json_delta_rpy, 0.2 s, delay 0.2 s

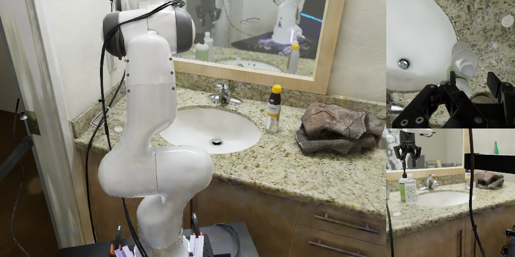R 683 -65 199, -1 0 -100, 33 94 0, 52. Camera -699 57 845, 83 -17 -54, -20 -98 0

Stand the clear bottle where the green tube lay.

{"arm": {"position": {"x": 0.6, "y": 0.4, "z": -14.3}}}
